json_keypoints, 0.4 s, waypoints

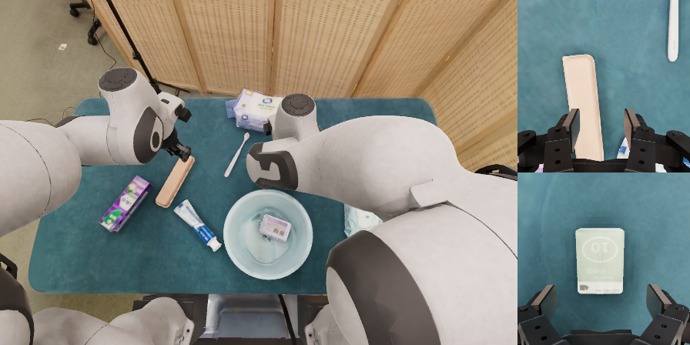R 474 -93 76, 0 0 -100, 37 -93 0, 78. L 468 231 153, 1 -4 -100, -44 -90 3, 40. Camera 139 -24 858, 37 1 -93, 3 -100 0
{"right": {"points": [473.2, -93.1, 196.0, 455.5, -47.0, 76.2, 491.7, -138.2, 75.9]}, "left": {"points": [466.4, 235.2, 272.5, 454.7, 203.8, 153.5, 480.9, 257.3, 151.7]}}

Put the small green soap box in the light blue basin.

{"right": {"points": [481.4, -87.4, 191.3, 464.2, -40.8, 71.6, 497.9, -132.9, 71.1]}, "left": {"points": [474.8, 237.3, 272.0, 463.1, 209.8, 152.0, 485.9, 264.8, 152.0]}}
